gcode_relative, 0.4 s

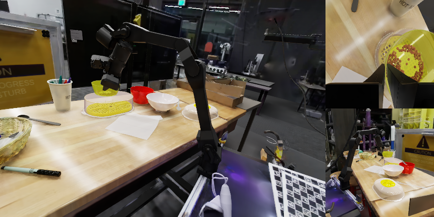R 460 77 144, 43 9 -90, 66 -70 25, 2. Camera -37 519 337, 42 -83 -37, -86 -49 13

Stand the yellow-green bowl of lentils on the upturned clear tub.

G91 G1 X31.8 Y-47.4 Z-16.3 A0.5 B0.1 C-1.8 S0.0
